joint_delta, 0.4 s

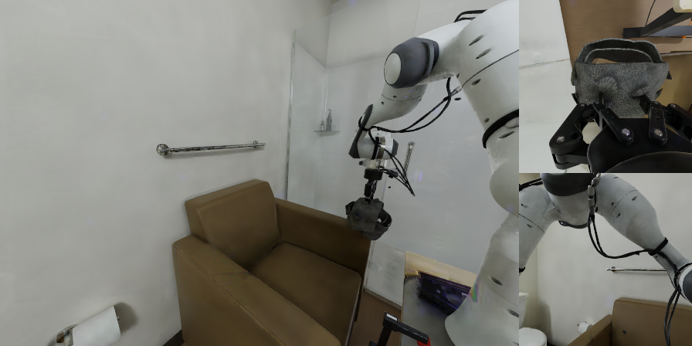R joints -31 29 -30 -116 23 137 -72, 291 -521 92, -1 2 -100, 6 100 2, 66. Camera 194 455 396, 64 -74 -21, -75 -66 2

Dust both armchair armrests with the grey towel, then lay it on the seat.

R464517516471525549439463
